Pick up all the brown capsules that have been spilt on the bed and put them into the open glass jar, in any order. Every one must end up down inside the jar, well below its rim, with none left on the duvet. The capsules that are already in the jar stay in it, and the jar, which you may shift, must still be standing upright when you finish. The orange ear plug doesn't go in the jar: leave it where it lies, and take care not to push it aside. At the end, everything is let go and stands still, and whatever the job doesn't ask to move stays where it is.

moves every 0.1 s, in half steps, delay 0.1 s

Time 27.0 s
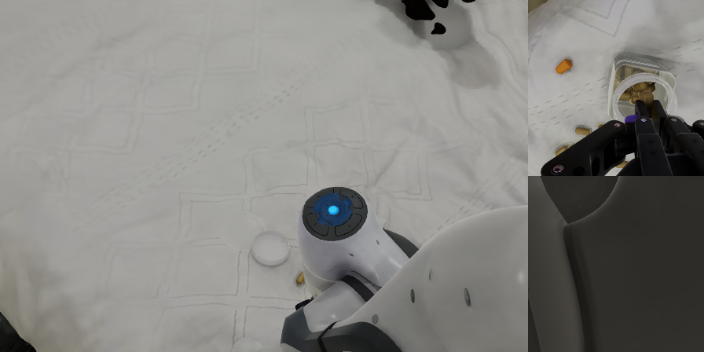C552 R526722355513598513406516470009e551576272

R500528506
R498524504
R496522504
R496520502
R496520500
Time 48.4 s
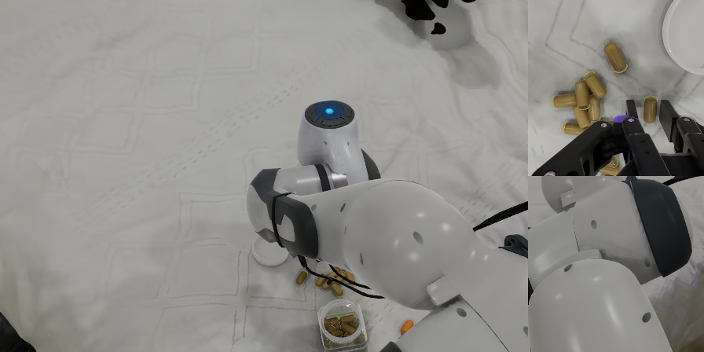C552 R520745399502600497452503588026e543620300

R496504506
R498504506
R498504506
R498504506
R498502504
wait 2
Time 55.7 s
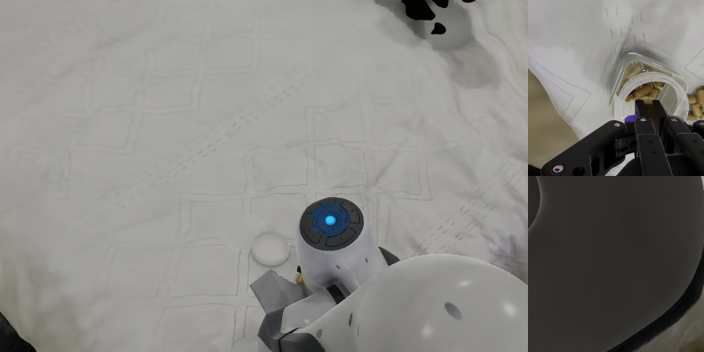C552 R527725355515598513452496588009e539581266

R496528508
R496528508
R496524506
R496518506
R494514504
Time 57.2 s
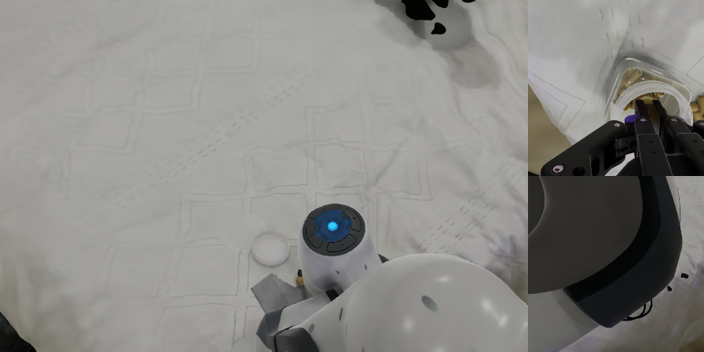C552 R527729356513598513452495587009e537584269

R500498498500500500514
R500498498500500500506
R498482494500500500506
R498468490
R496440486
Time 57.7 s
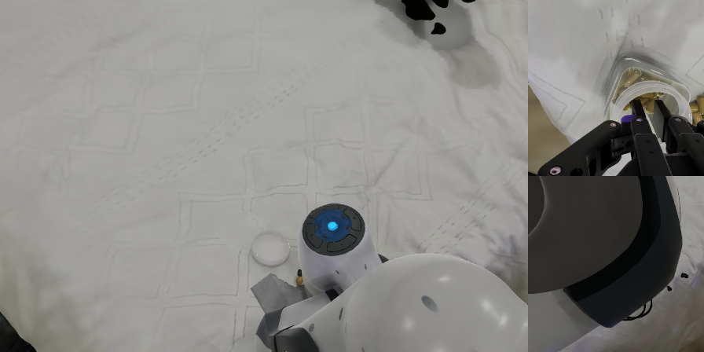C552 R526729356513598513451495587015e538583269

R494416480
R484406504492488500500
R474406532486476502500
R467434576482464504500
R463464614480454506500
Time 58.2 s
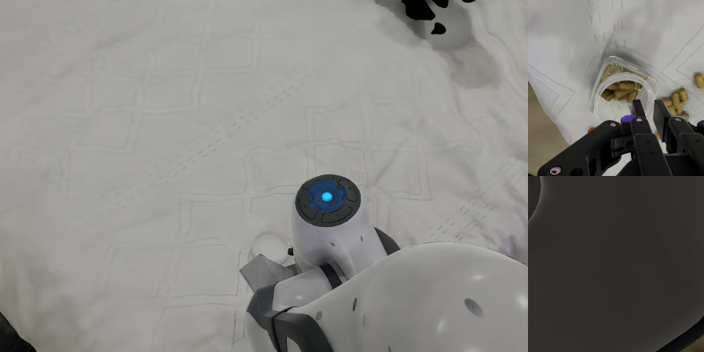C552 R521717360509599513445494583015e541580267

R463510630480448506500
R462548634478446506500
R465580610480452504500
R467596588482458502500
R473590558486472500500
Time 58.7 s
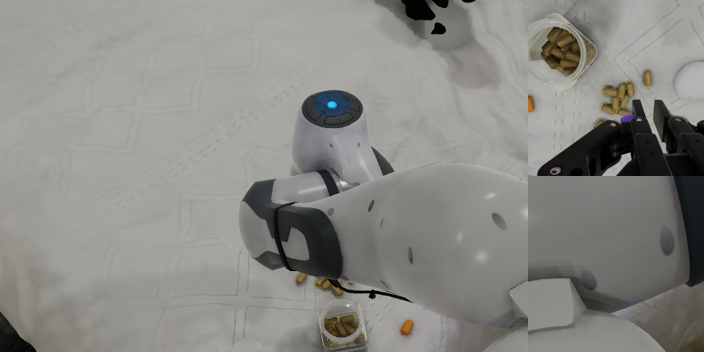C552 R516717381501600504422498563015e545588282

R476576536490484500500
R482550518494492498500
R488532508496496498500
R492516502
R496506498
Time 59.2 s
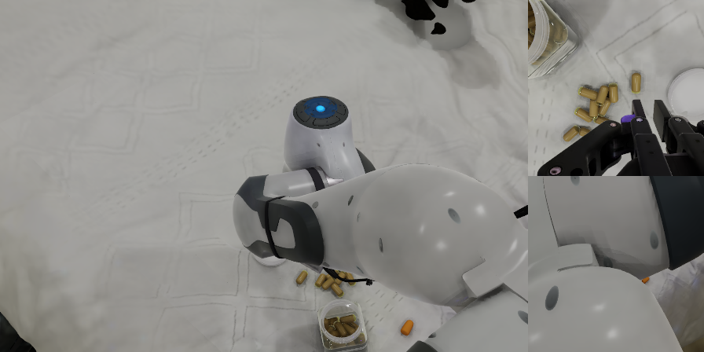C552 R513729387500600501417499555015e543600291

hold
R500502496
R500502496
R500504496
R500504496
R502504498
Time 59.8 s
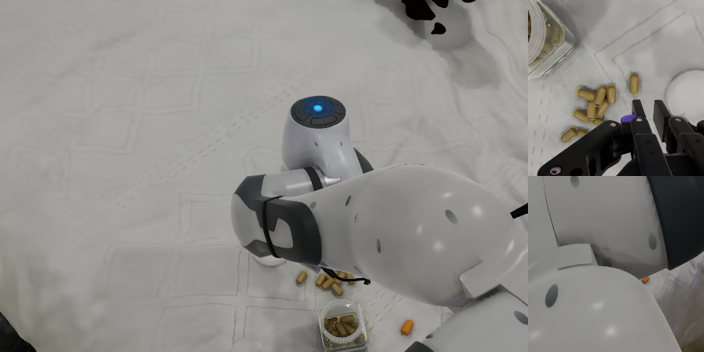C552 R513729387500600501416499555015e543601291

hold
hold
hold
hold
hold
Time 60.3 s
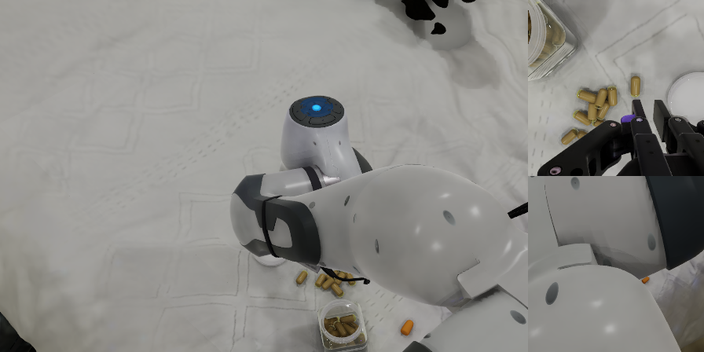C552 R513730387500600500416500555015e543602291

R500514500500500500506
R498532500500502500506
R498552500
R496562502
R494562506
R492554508
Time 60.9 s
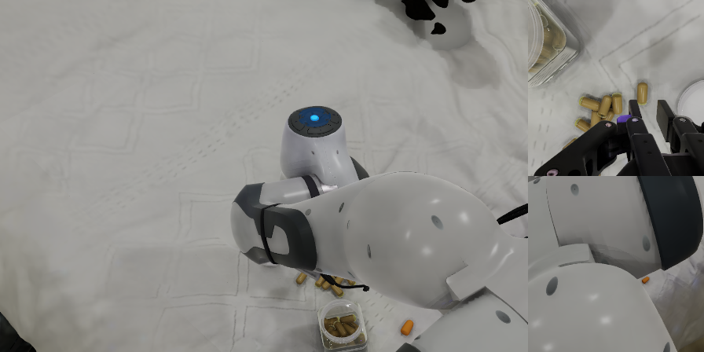C552 R513736386501600498416502555021e542605293

R490542510
R490534510
R490526510
R490520510
R490520510
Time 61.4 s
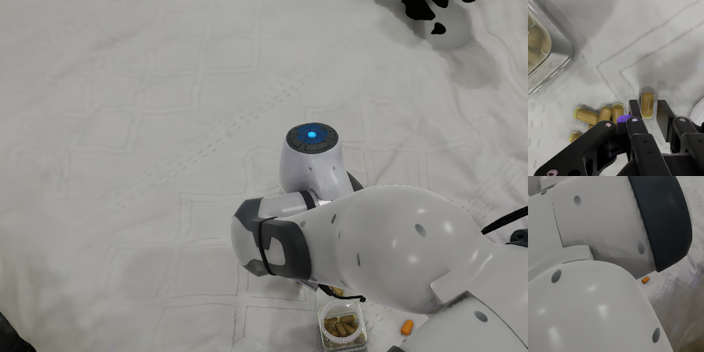C552 R513743386502600498417503555021e541610295

R490520510
R492518508
R492514506
R494508504
R494504504
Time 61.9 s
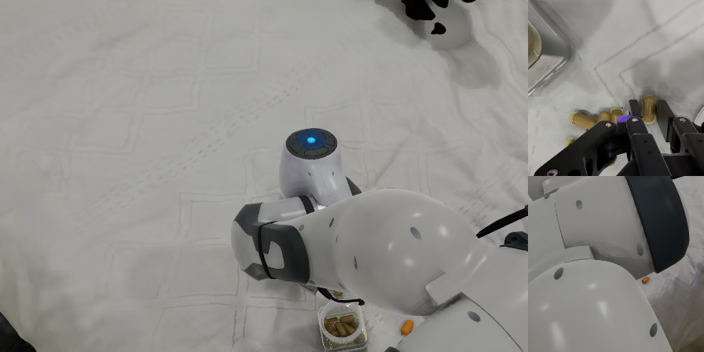C552 R513746386502600498417503555021e541612295

R492502504
R492502504
R494502504
R496502502
hold
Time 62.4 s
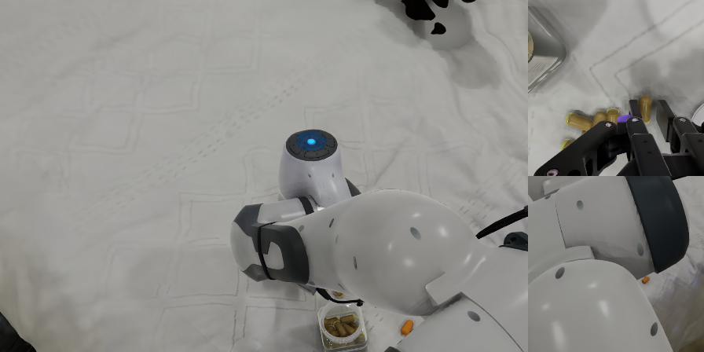C552 R513746387501600499417501555021e541612295

hold
hold
R502502498502500500479
R502504498502500500479
R502504496500500500482
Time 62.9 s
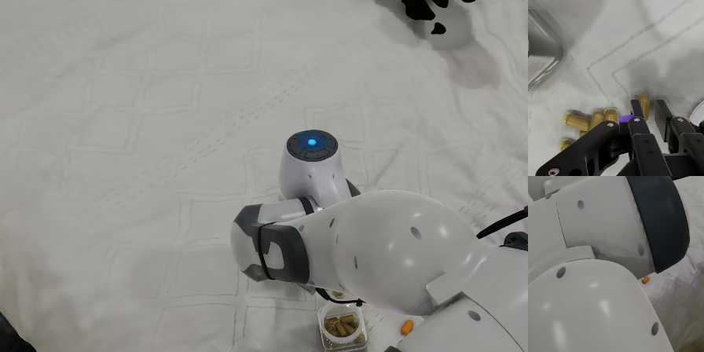C552 R512746387500600500417500556014e541612296

R502500494500500500490
R502486494500500500490
R502472494500500500490
R504440492
R504406486
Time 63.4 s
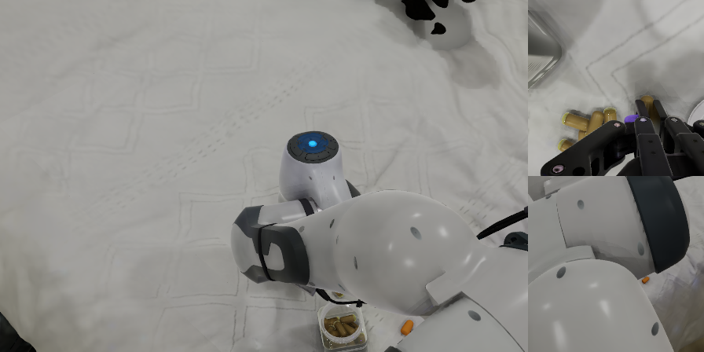C552 R512746388500600500417500556009e541611295

R512372468500500496490
R521352446502500492490
R537354410504498484490
R547362379508500480490
R558392353510502478490
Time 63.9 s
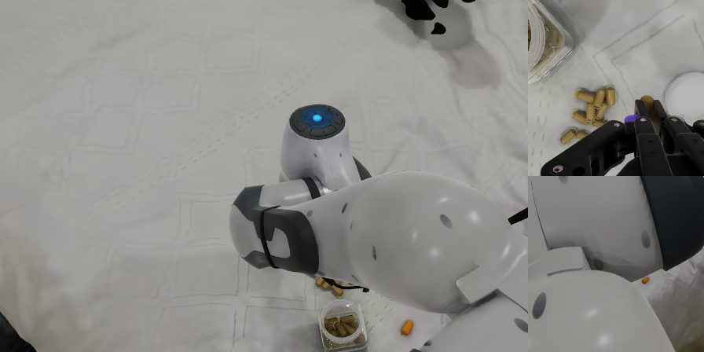C552 R513727385501600505416498555009e542597287

R564416339514504478490
R564452347512504482490
R560476361510504486490
R551494395506504492490
R543504428504504496490
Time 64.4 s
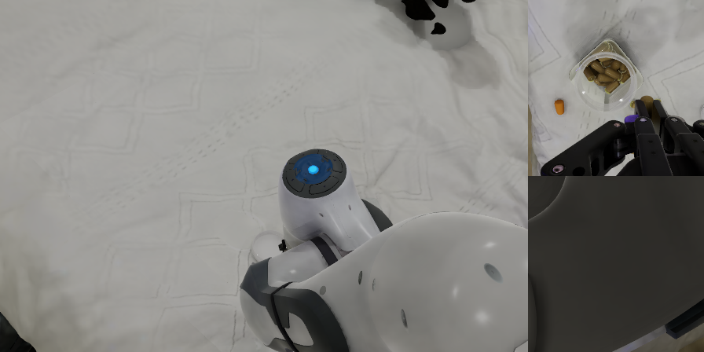C552 R520717362512599512416504554009e543580270

R534504460504504498490
R524500482
R516492492
R508486496
R506484498
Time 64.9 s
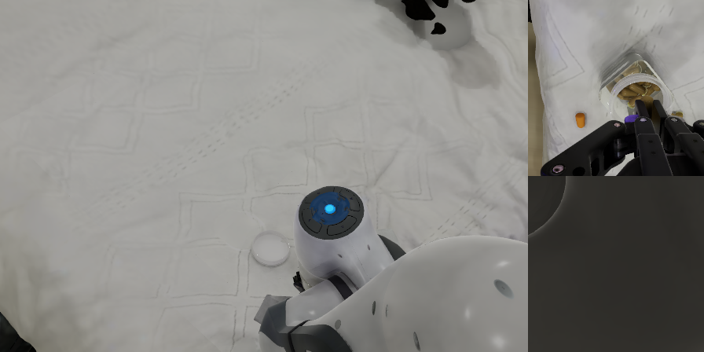C552 R524720355512598513416503554009e544577267

R506484498
R506484498
R506484498
R504484498
R504488496
R502492496
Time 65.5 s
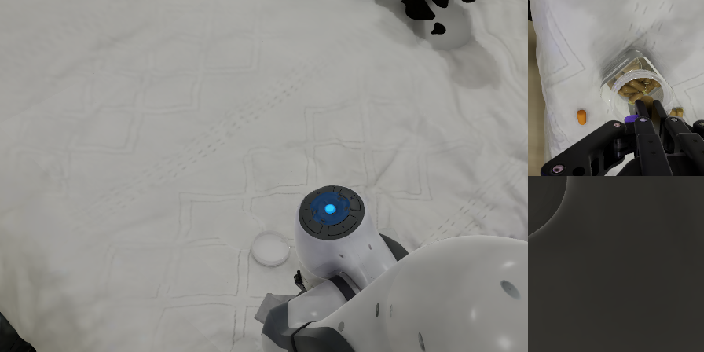C552 R525719355513598514417503555009e544577266

R502498496
hold
hold
hold
hold
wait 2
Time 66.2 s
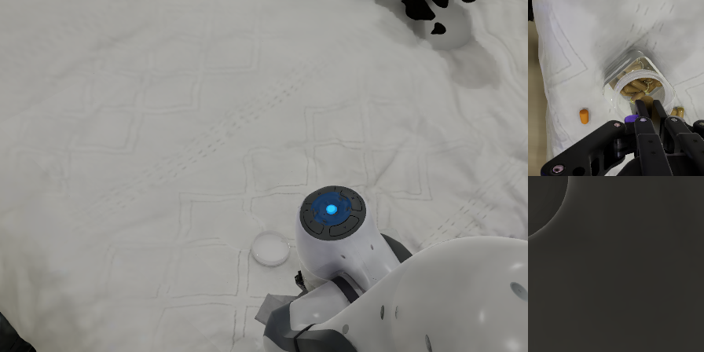C552 R525718355513598514417503556009e545576265

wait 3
R500506504
R502514504
R504528506
R504538508
R504546510
R500546512
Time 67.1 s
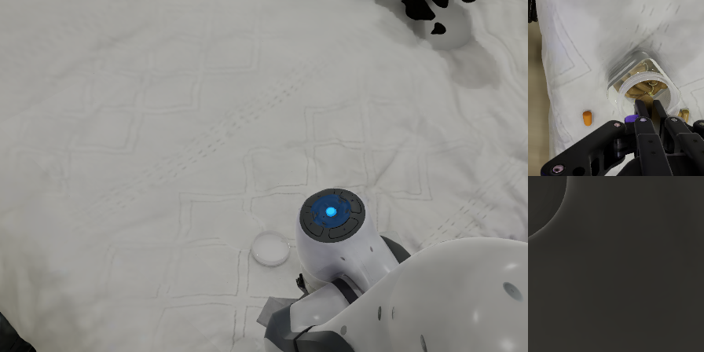C552 R526720354514598513417505556009e544577266

R496540516
R494536518
R492534518
R492530516
R492530516
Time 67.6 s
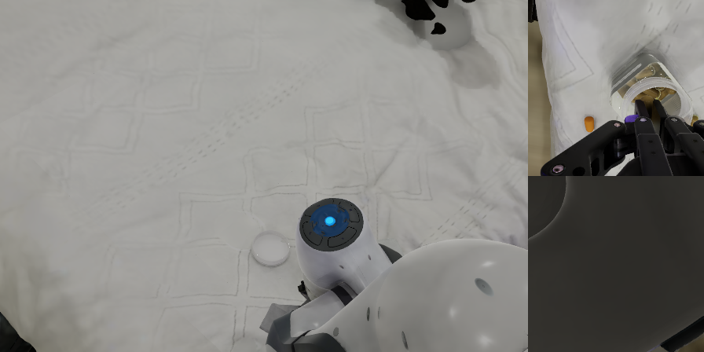C552 R528725354515598512417506556009e542579268

R492530516
R492526514
R492522514
R492518514
R490514514
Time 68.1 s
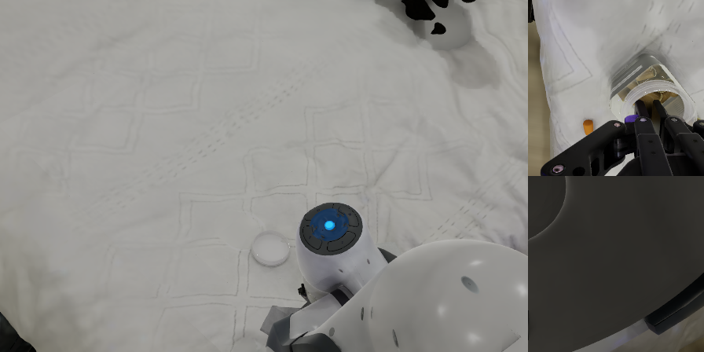C552 R528727354516598512418506556009e541581270

R490514512
R494512510
R498510508
R498506504
hold
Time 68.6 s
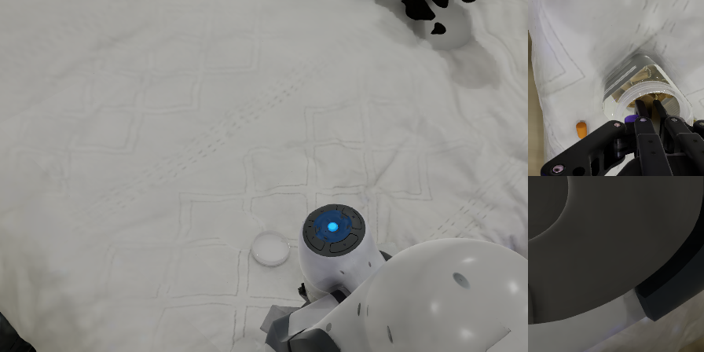C552 R527729356513598513417504556009e541582271

hold
hold
hold
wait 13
R502496498498500500514
R502496498498500500506
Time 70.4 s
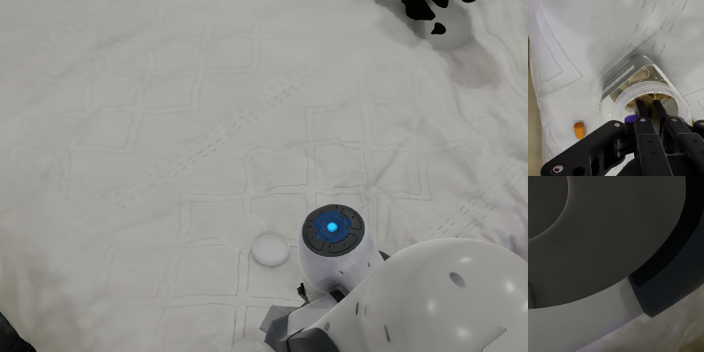C552 R527729356513598514417503556009e541583271

R500482494498500498506
R500468490
R498444484
R498426480
R516418506498516502500
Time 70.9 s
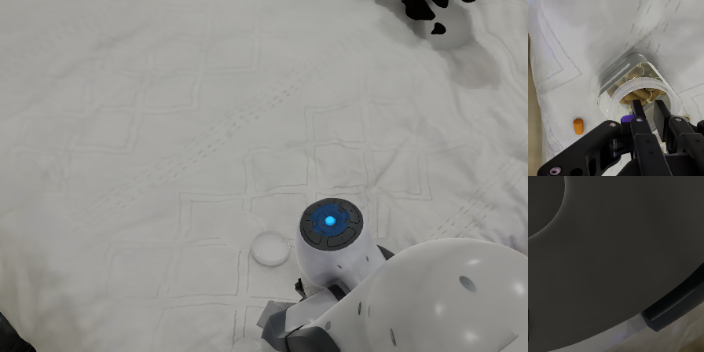C552 R525725356513598513417503555015e542581270

R534416534496532504500
R555440571494552508500
R563464601494568510500
R563496619494578512500
R563522625492582512500
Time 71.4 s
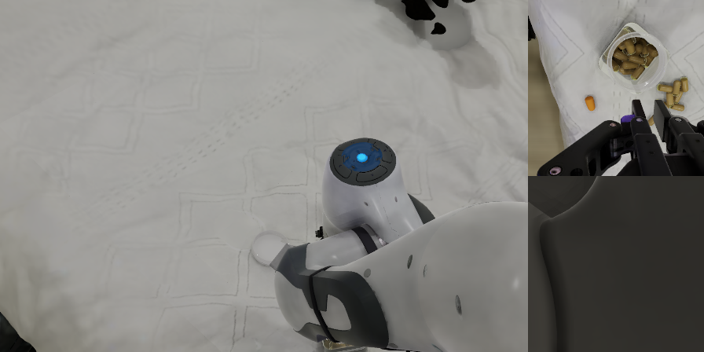C552 R532712364509599508432500573015e548576269

R559552625492584512500
R553574621492584512500
R539588604492574508500
R527592586492564506500
R511586560494542504500
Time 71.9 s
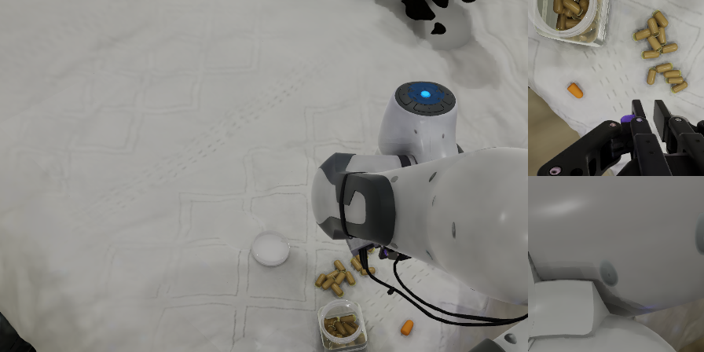C552 R544717383501600502475498597015e549586283

R500576542496526500500
R494560528496514500500
R494544520498510498500
R494530516498508500500
R498522514498508500500
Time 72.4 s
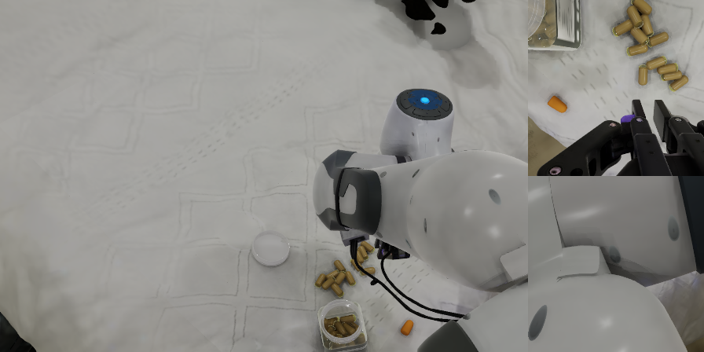C552 R545727388500600500486500599015e548595290

R498518514498508500500
R500518512498506500500
R500518510498506500500
R500520508498506498500
R500518508498506498500
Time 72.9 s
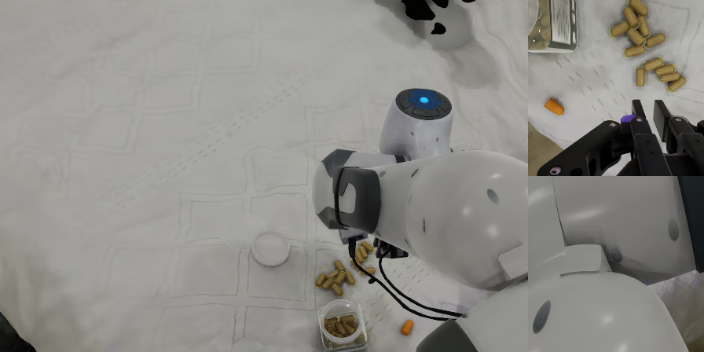C552 R545727389499600500487500599015e548596290

R500512506
R500506504
hold
hold
R502496498
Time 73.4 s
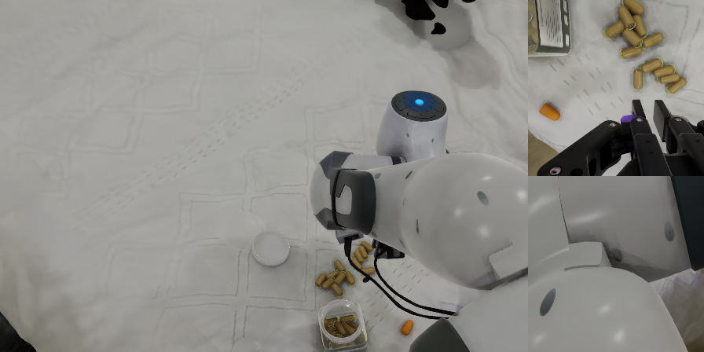C552 R545730390500600500490500599015e547598292

R502496498
R502496496
R502496496
R502496496
R502496496
R502496496
R502496496
R502496496
R500496496
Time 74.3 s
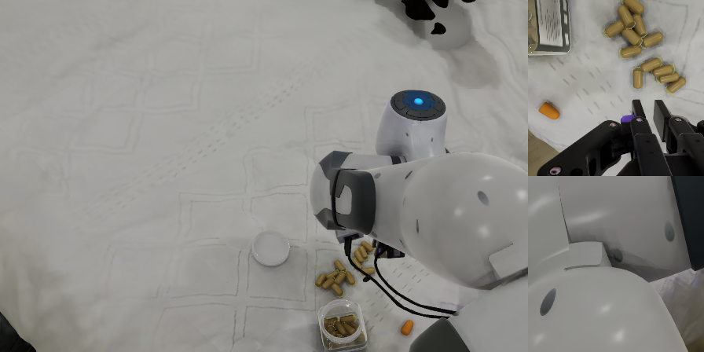C552 R545729390500600500489500599015e547598292

R500498496
R502498496
R502498496
R502500496
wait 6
R498516504500498500505
R496534508500494500505
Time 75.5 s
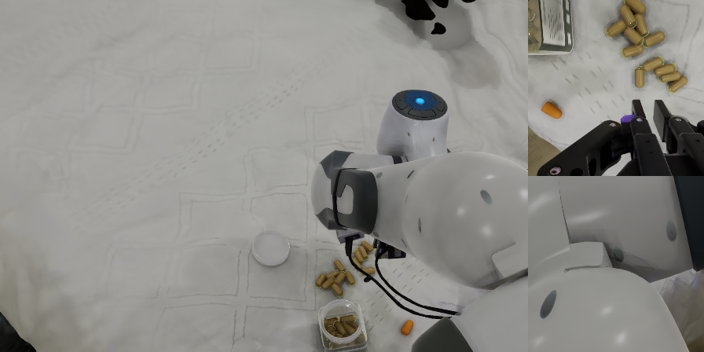C552 R545729389500600499490501599016e547598292

R496554508500494500500
R500568510500492500500
R502572518502492500500
R502568524504490500500
R498558528506492502500
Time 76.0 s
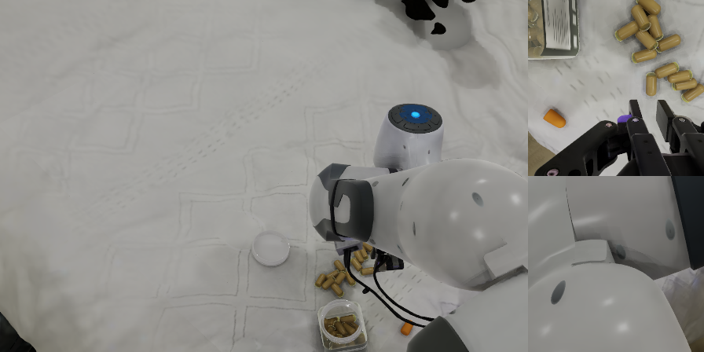C552 R545736387501600497488503599020e547600293

R496550528506494502500
R496542528506494502500
R494536528506494502500
R494536528504496502500
R494536526504496504500
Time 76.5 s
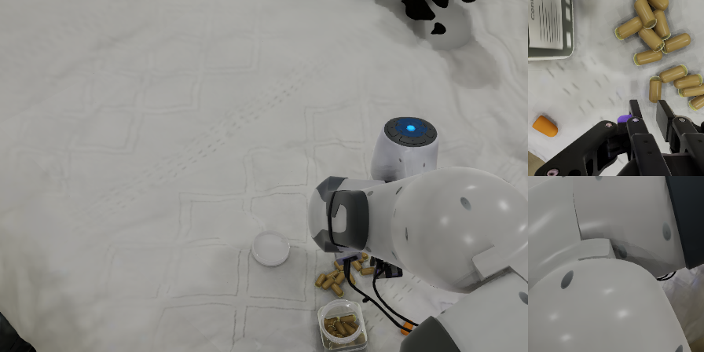C552 R546741387502600497487503599020e547604296

R496534526504496504500
R496530522504496504500
R496526520506496504500
R494524520506496504500
R494522520506496504500
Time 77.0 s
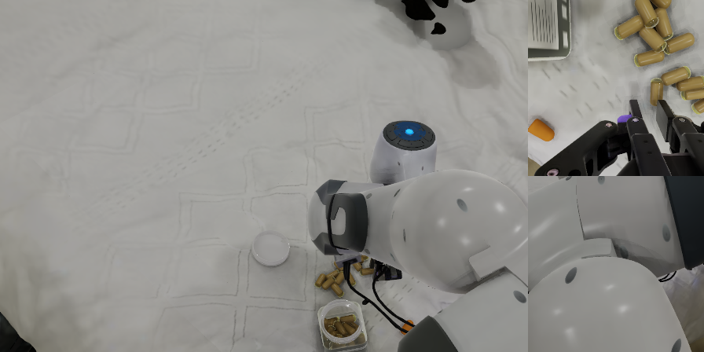C552 R546744387502600497487503599020e547606296

R496520520504496504500
R496520520504496504500
R496520520504496504500
R496518518
R498514514
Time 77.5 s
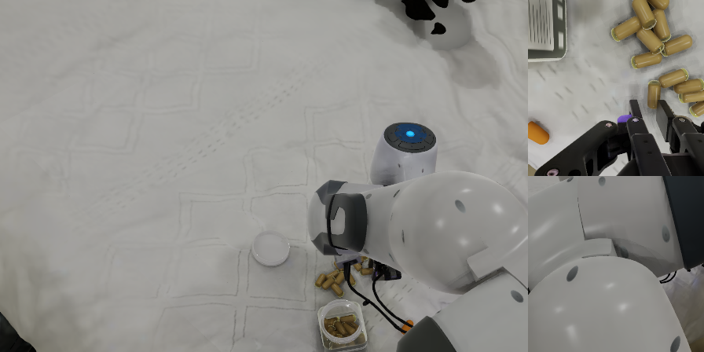C552 R545745388501600498486502599020e547607297

R498508510
R498502506
R498498504
hold
hold
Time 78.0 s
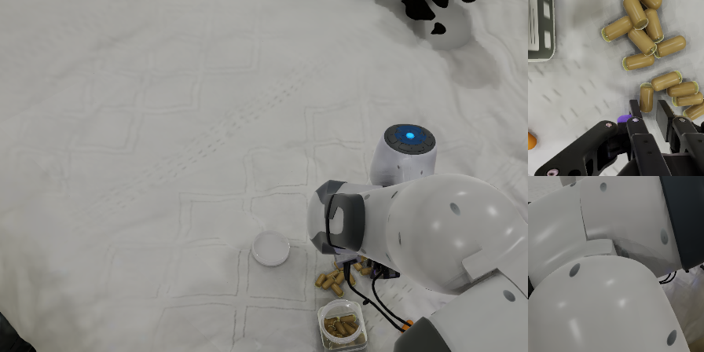C552 R545746390500600499485501599020e547609298

R500498496
R500498496
R500498496
R500498496
R500498496
R500498496
R500498496
R500498496
R500498496
R500498496
R500498496
R500498496
R500498496
R500500496500502500479
R500502496500502500479
R500500496500502500482
R500498498500502500491
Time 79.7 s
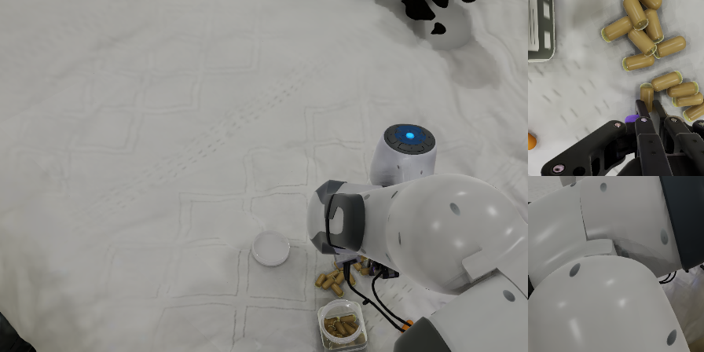C552 R545746390500600499485501599009e547608298

R500486498500502500491
R500474498500502500491
R500444494
R498416490
R494386472500500498491
R488368456500500496491
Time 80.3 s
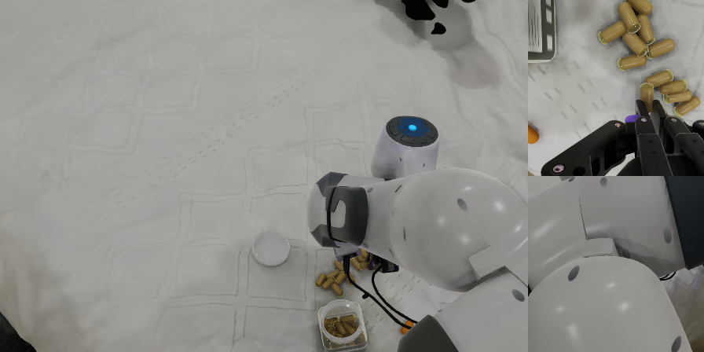C552 R544741391499600500485500599009e547605296

R477370428504500490491
R469380408508502486491
R461402386510504484491
R457418376514504482491
R457442370516504482491
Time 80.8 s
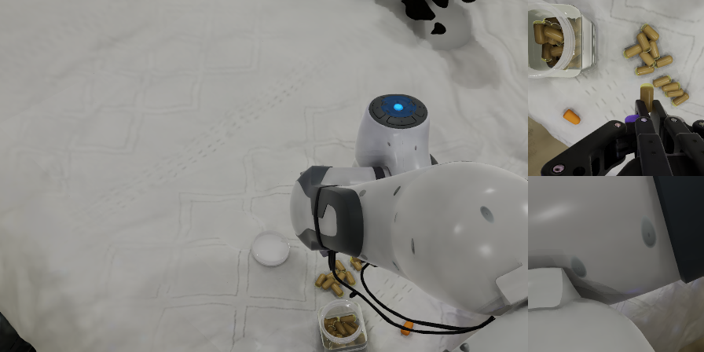C552 R537720380503600503484497599009e544589282

R457458370518502484491
R463478384516502486491
R471492402514502490491
R485502434510502494491
R498508460508502496491
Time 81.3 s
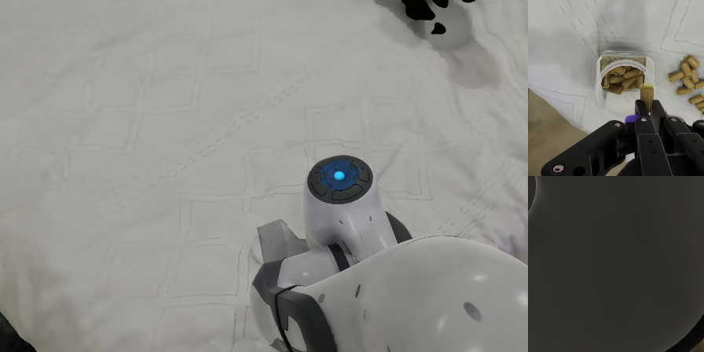C552 R526717358512599510483492598009e540579264

R506506486506504498491
R510502502506504500491
R506496510506502500491
R502494512506502500491
R500492512506502500491
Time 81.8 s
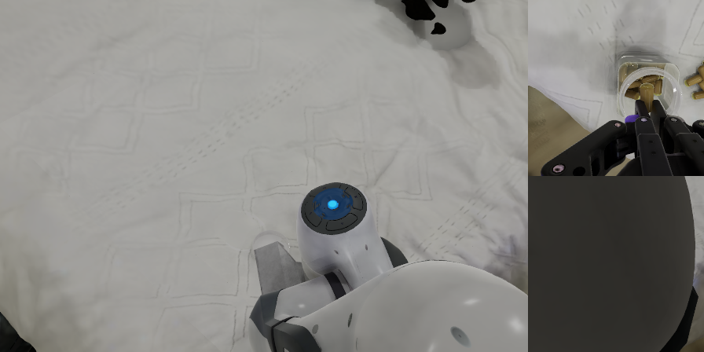C552 R526719353513599510484492598009e539579262

R500492512506502500491
R500492512506502500491
R500492512506502500491
R500492510
R502494506
R502496504
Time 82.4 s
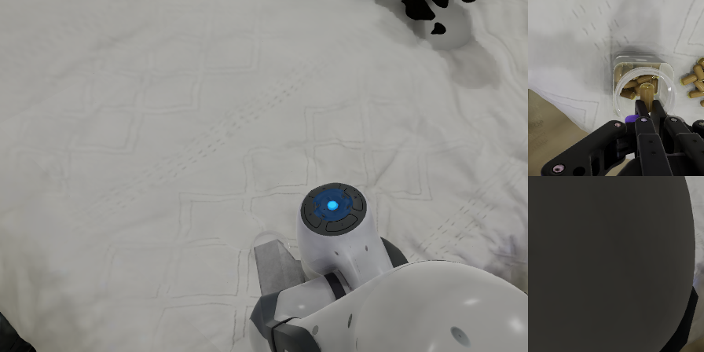C552 R526719354513598512484490598009e539579262

R502496502
R502498500
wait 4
R500504498
R502512500
R502526502
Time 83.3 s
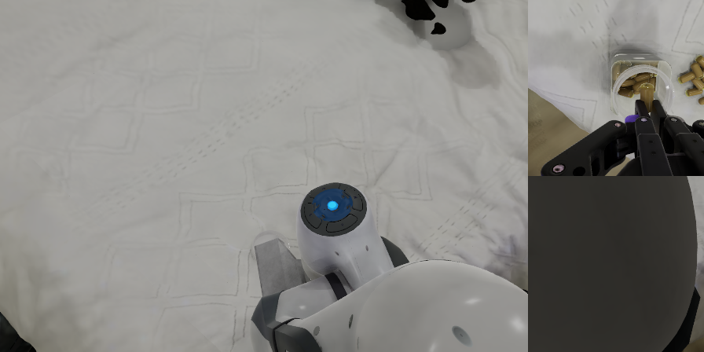C552 R526719355513598513485489598009e539579262

R504536504
R502544506
R502546508
R500542508
R496538510
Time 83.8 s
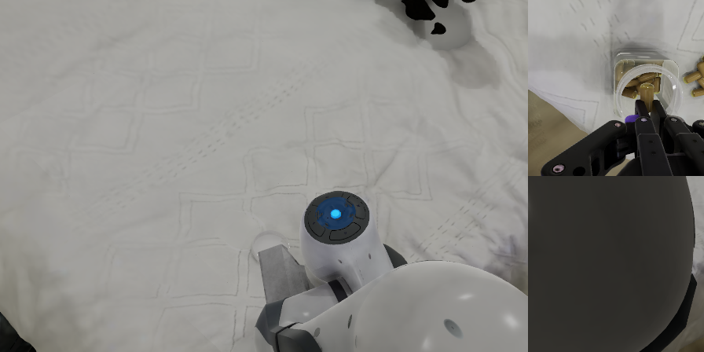C552 R528722354514598513485489598009e538580263

R494536510
R494534512
R494534512
R494534514
R492530514
